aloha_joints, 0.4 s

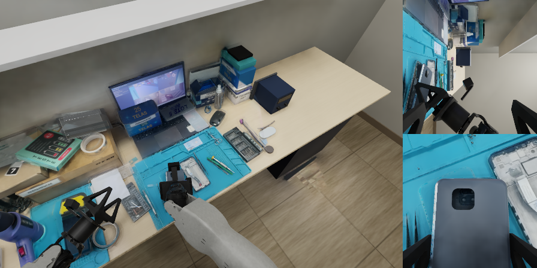R joints -6 -1 49 85 -46 -36 -50, 475 166 28, 58 15 -80, 17 -98 -6, 76. L joints -44 47 4 -106 120 18 29, 379 351 167, 85 -52 -4, 3 -3 100, 89. Torso joints -205. Base. Camera 159 61 816, 59 0 -81, 0 -100 0
[-0.773, 0.823, 0.074, -1.856, 2.089, 0.308, 0.514, 0.99, -0.097, -0.017, 0.853, 1.489, -0.795, -0.623, -0.872, 0.85, -0.205, 0.000, 0.000, 0.000]

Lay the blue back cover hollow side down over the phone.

[-0.773, 0.823, 0.074, -1.856, 2.089, 0.308, 0.514, 1.00, -0.106, -0.012, 0.848, 1.465, -0.779, -0.622, -0.845, 0.67, -0.205, 0.000, 0.000, 0.000]
